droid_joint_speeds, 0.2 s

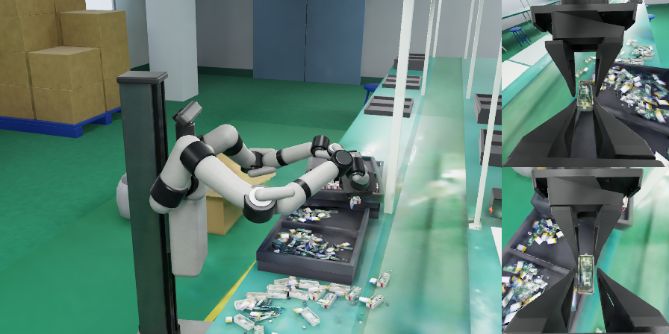R joints -60 20 -39 -90 10 35 -76, 568 78 186, -5 65 -76, 98 16 7, 34. L joints -24 45 -3 -115 25 31 -73, 563 106 183, 18 -87 -46, -98 -15 -9, 23. Torso joints 360. Base. Camera 432 -1569 875, -12 93 -34, 99 12 0

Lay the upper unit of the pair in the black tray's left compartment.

[-0.07, 0.14, 0.09, -0.09, 0.05, 0.02, -0.08, 0.62, 0.00, 0.01, 0.01, 0.00, 0.01, 0.00, 0.00, 0.85, 0.000, 0.000, 0.000, 0.01]
